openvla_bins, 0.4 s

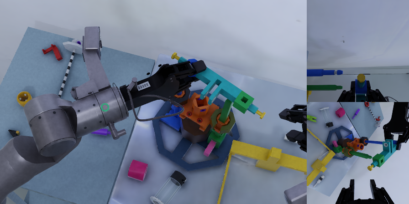R 218 37 770, -46 -17 87, -40 -84 -38, 32. L 75 -52 825, 91 -36 19, 2 -42 -91, 20. Camera 1031, 0 -41 -91

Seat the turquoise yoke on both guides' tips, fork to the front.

108 107 118 73 144 201 114 128 128 128 128 128 128 0
